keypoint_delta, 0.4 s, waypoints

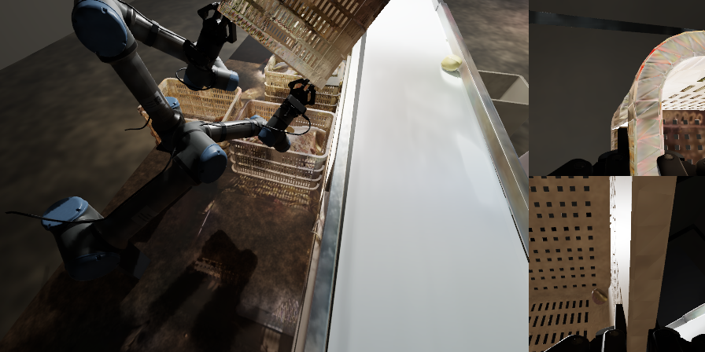R 194 517 894, 61 -50 61, 77 53 -35, 14. L -100 226 788, 53 -84 -11, 77 53 -36, 14. Camera 1122, 0 79 61, 100 0 0

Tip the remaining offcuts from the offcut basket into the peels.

R498490454497468463478450474 L459540438455483465474500454
